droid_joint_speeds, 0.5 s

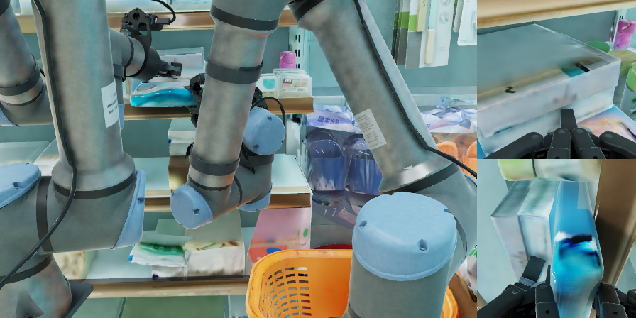R joints -28 -124 -130 75 71 89, 474 141 1105, 73 68 1, 0 1 -100, 32. L joints -69 -82 -148 26 61 12, 507 190 1148, 92 -18 -35, -19 -98 0, 0. Camera -553 -192 1367, 91 19 -36, 21 -98 0

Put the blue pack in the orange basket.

[0.14, 0.04, -0.15, 0.10, -0.14, 0.00, 0.85, 0.00, 0.01, 0.00, -0.02, 0.00, 0.00, 1.00]
